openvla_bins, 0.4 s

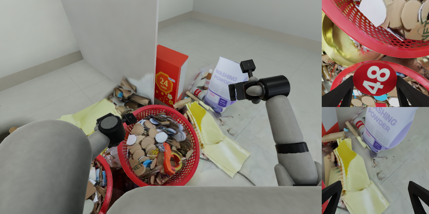R 347 -72 679, 14 -8 99, 97 -17 -15, 89. L -201 136 670, -9 55 83, 59 70 -41, 55. Base. Camera 914, 0 -70 -72

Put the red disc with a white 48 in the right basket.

128 128 128 128 128 128 251 161 125 155 131 128 137 139 128 128 128
